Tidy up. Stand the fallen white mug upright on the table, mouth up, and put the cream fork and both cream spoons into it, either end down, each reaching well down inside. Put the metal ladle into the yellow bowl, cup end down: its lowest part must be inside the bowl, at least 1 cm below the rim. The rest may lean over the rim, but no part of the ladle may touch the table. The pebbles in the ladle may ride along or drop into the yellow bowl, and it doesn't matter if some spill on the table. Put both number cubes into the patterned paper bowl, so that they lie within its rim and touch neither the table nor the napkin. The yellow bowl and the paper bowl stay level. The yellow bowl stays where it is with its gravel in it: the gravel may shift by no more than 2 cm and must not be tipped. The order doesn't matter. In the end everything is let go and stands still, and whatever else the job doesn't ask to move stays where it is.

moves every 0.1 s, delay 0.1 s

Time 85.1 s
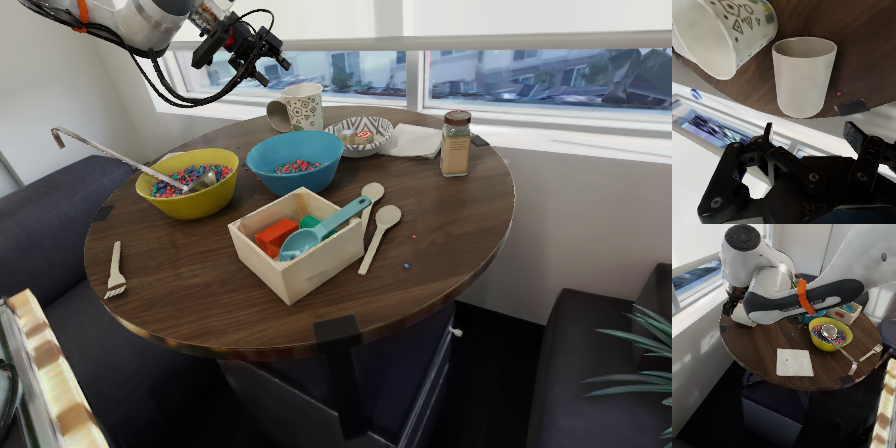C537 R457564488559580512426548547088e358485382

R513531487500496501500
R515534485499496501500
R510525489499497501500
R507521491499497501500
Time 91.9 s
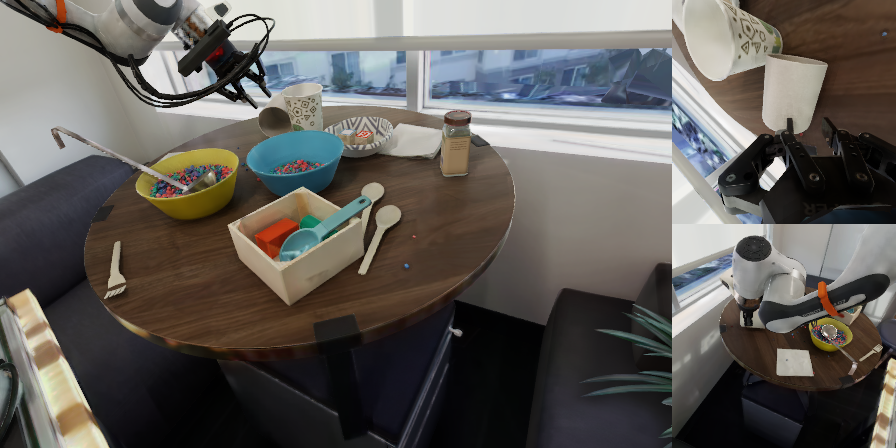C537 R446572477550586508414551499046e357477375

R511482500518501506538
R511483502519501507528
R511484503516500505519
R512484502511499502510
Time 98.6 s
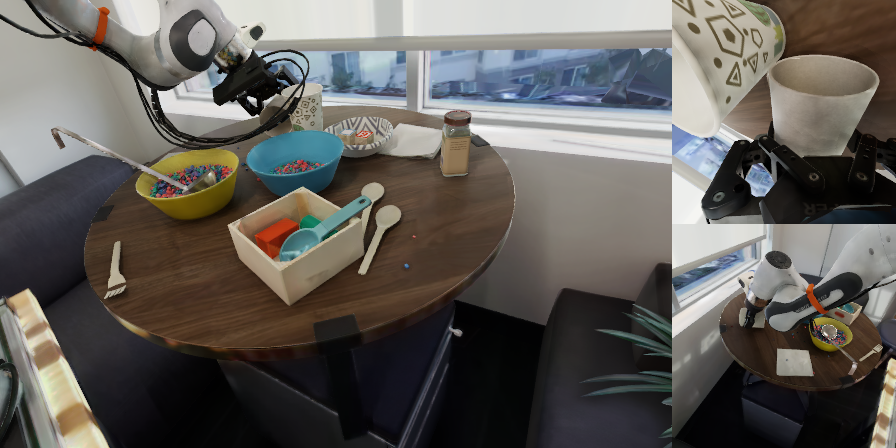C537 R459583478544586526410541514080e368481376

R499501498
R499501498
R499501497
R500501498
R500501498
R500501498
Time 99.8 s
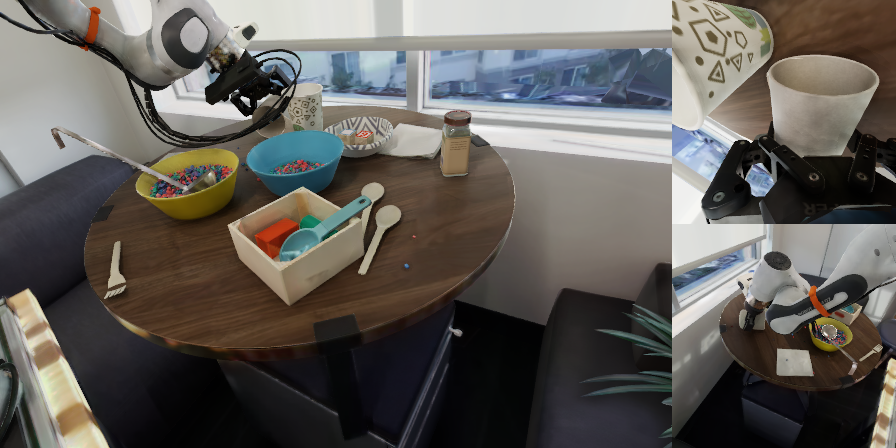C537 R454583478544587524410542513080e365479376

R490471495482490493490
R494472496480489491490
R497473499479487490490
R499474501478486490490
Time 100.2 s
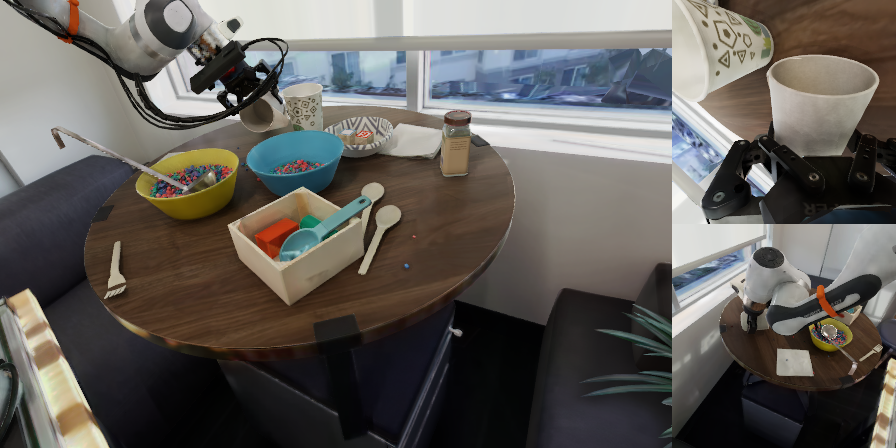C537 R448580475547588512412547497080e361477375

R500474502478486489490
R501475504478486489490
R502476505478486489490
R501478506478486489490
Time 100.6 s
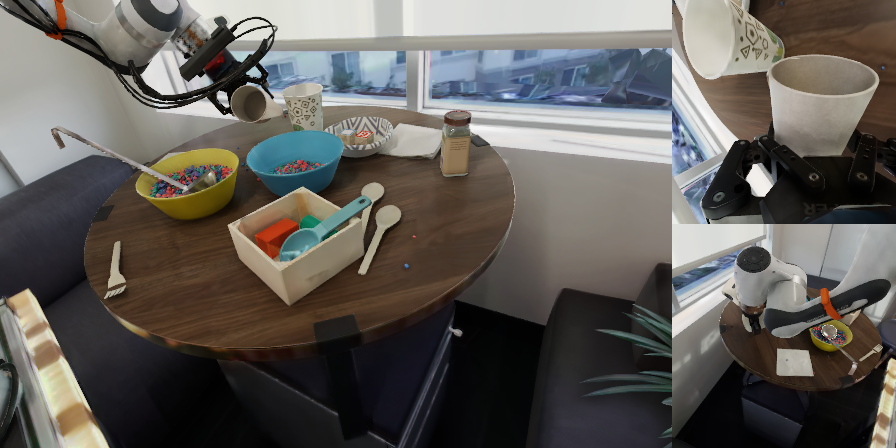C537 R444577472553585498417551475080e357478375

R502480507478485488490
R502481507477485488490
R501483507477486488490
R501485507477486489490e493516513
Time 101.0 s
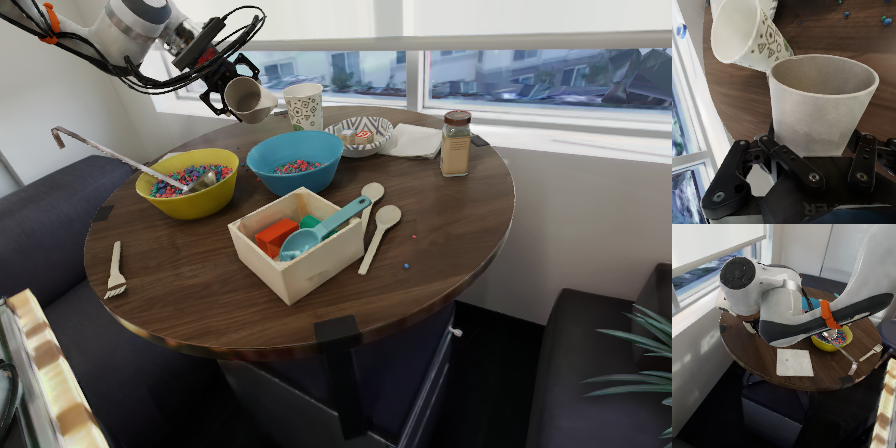C537 R442575470561578487427550454080e354480377

R501487508477486489490e494517513
R500489508477486489490
R499491509478486490490
R497493509478486490490
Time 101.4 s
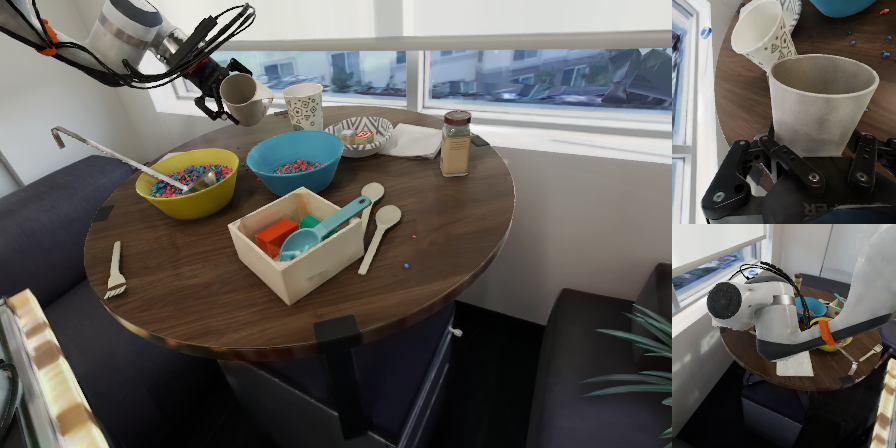C537 R440575468570568479438543434080e350483380

R496494509477486490490
R496494509477487490490
R496494509477487491490
R496495509477487491490
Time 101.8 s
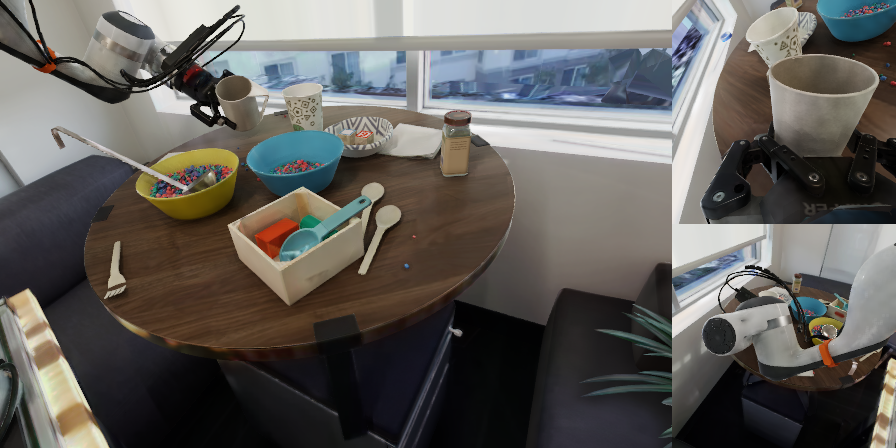C537 R437577466579556474451531418080e346487382

R496494509478488491490
R496494509480489492490
R497493509483490493490
R497493509484491493490
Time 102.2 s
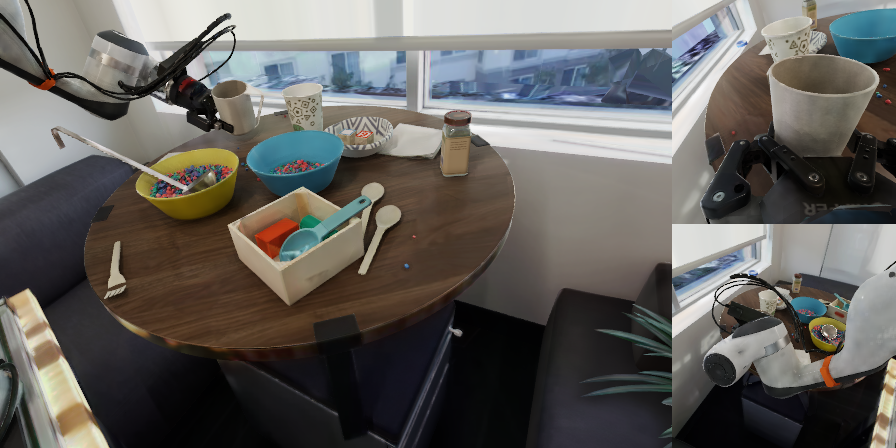C537 R435579466586543473463516408080e342491385

R498493508484491494490
R497493506484492494490
R499493506488494496490
R500492506493496497490
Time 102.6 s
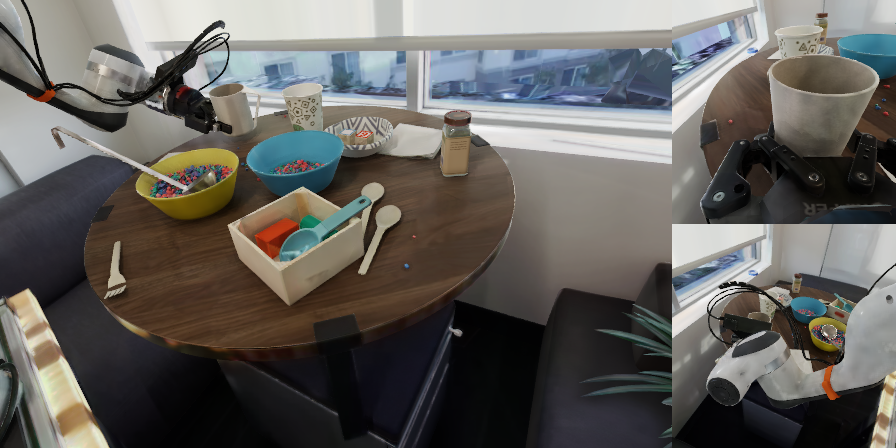C537 R433580466591534475472505404080e339494386

R502490507496498499490
R503489507
R503488507
R503488508
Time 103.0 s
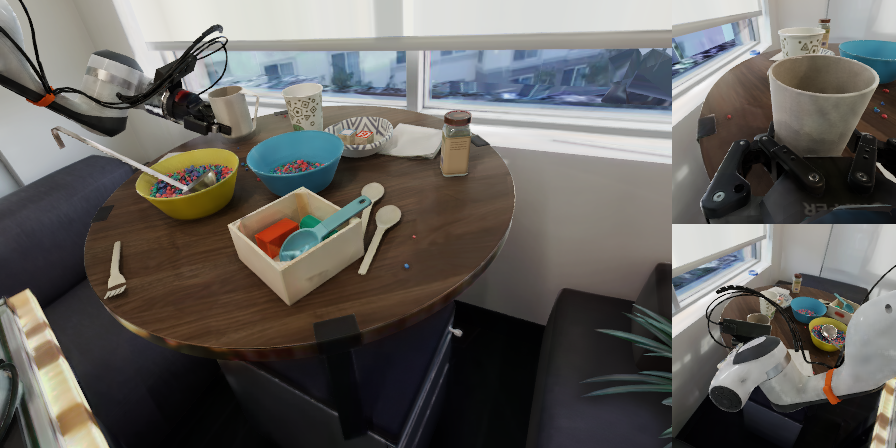C537 R433580466591532475474501404080e338495386

R502489508
R501492507
R501496505
R501499502
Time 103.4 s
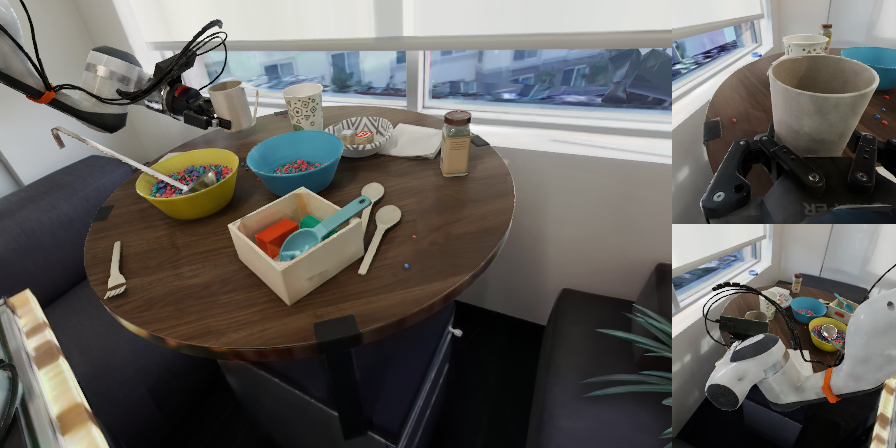C537 R433577467592531476474500403080e338495386

R502501500
R501503499
R500503499
R498503500
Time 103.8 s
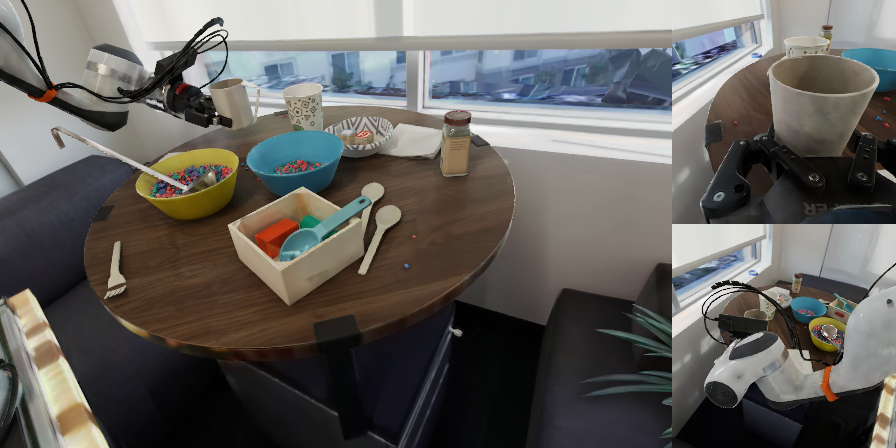C537 R434577467592531475474500403080e339495386

R498503500
R498502500
hold
hold
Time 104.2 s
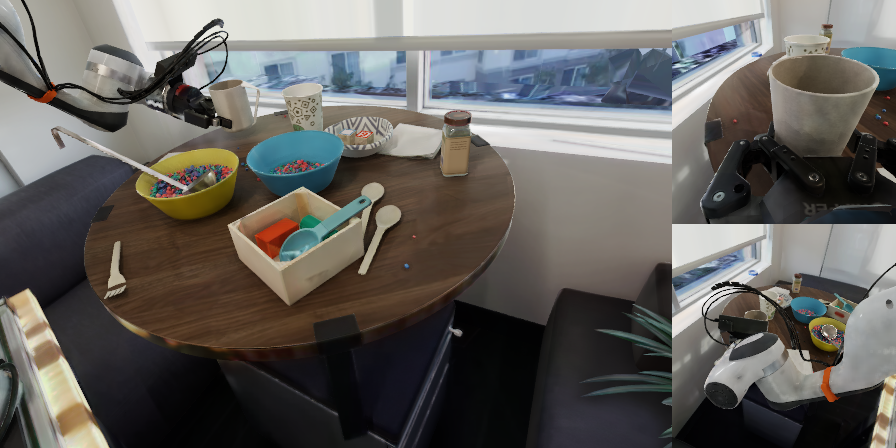C537 R433577467592531475474500403080e339495386

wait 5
R499504500
R500508500
R500510500
R501511501
R501512501
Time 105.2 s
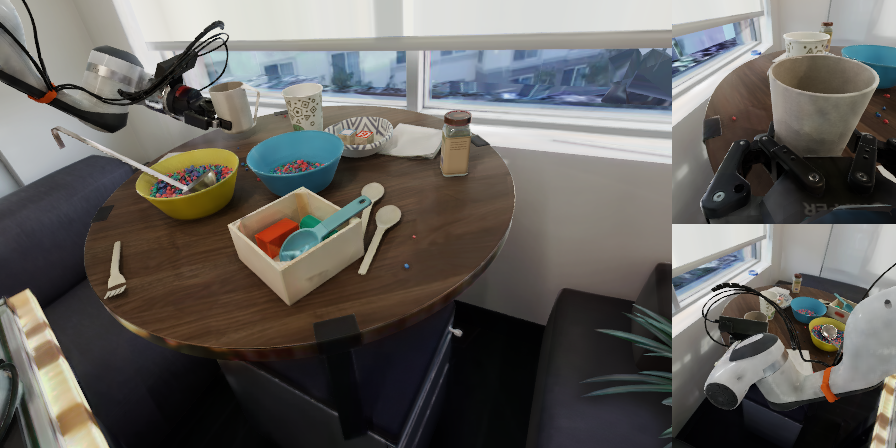C537 R433579467591532475474499403080e339495386

R501512501
R502512502
R502513502
R502511503
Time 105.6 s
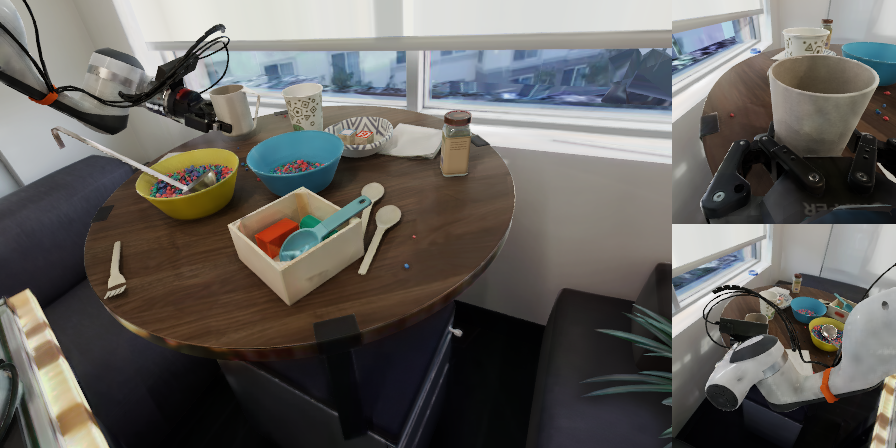C537 R433580467591533475474499403080e340496386

R502509503
R502508504502500498514
R502507504502500498508
R502506504501500499508
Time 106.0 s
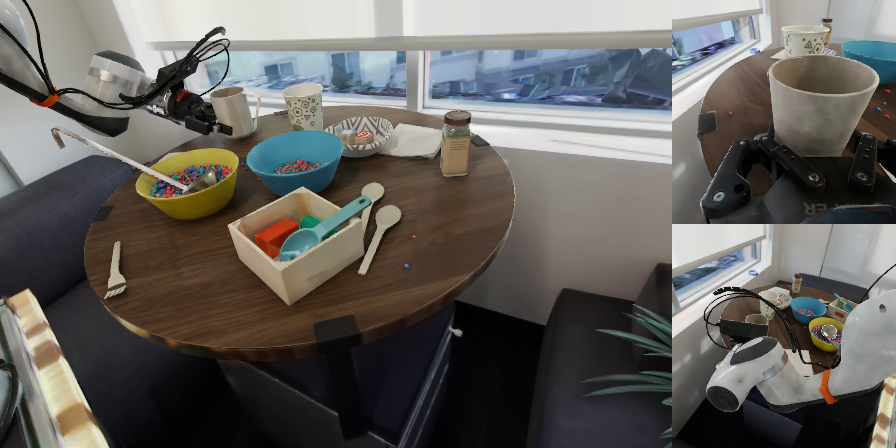C537 R433581467591532475474499404083e339496387

R502506504
R502506503
R502505502
R502504502
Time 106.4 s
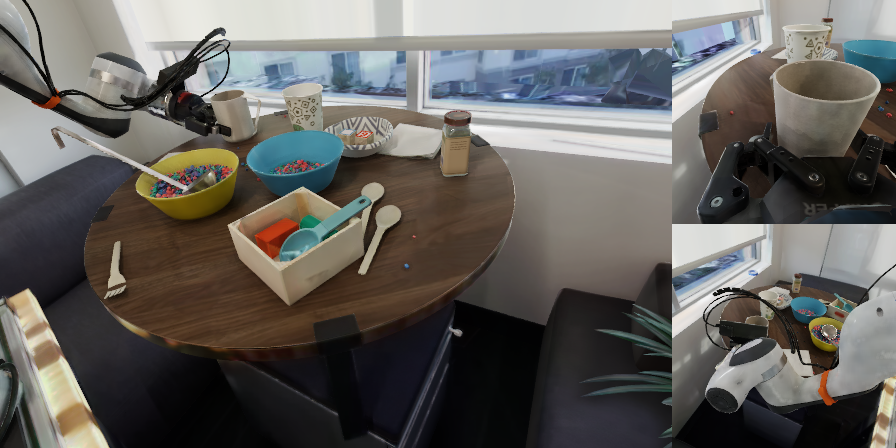C537 R433582467592532475474500403088e339497387

R501502501
hold
hold
hold
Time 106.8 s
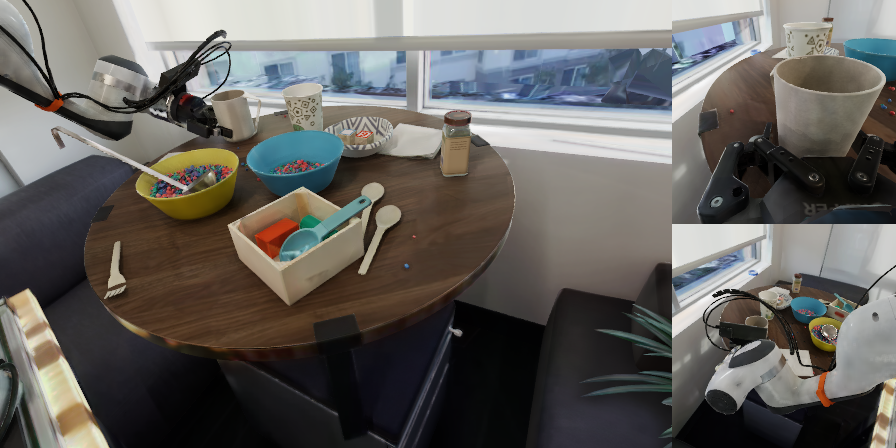C537 R434583468592531475474500404088e339499388

hold
hold
hold
hold
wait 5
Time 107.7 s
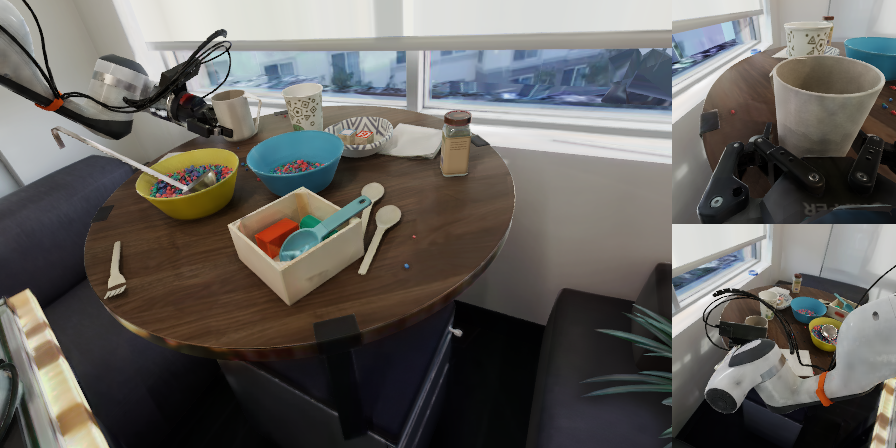C537 R434583468592532475474501404088e339499388

hold
hold
hold
hold
R494499496
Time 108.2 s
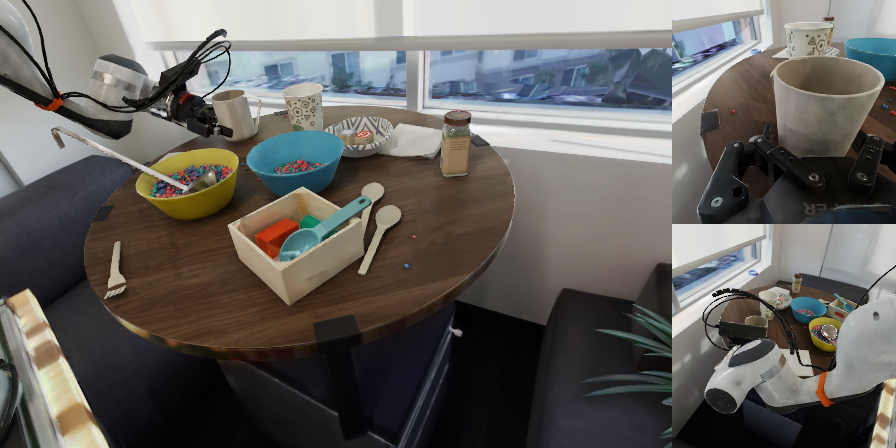C537 R433583468592532475474500403088e339498388

R488497493
R478492494
R469486494
R462473495
R459462496
